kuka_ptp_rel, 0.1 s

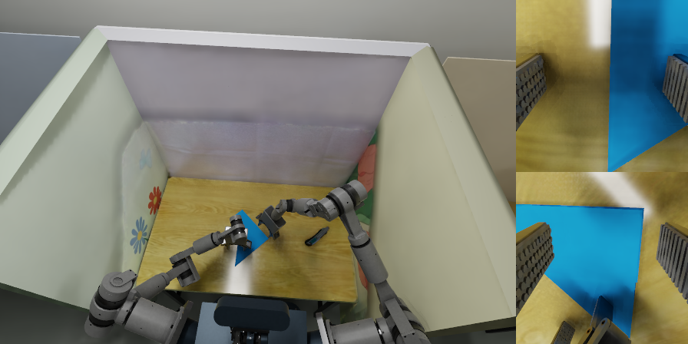R joints -134 -99 -68 95 29 22 54, 426 -16 83, 10 18 -98, -70 -69 -20, 63. L joints 38 112 -57 -83 -28 120 -69, 354 114 11, 0 5 -100, -1 -100 -5, 69. Camera -82 -10 1306, 56 4 -83, 8 -100 1

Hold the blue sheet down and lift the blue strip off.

R: PTP_REL {A1 -0.06, A2 -1.04, A3 -0.36, A4 -0.66, A5 1.71, A6 0.32, A7 -0.87}
R: GRIP(62.0)
L: GRIP(69.9)
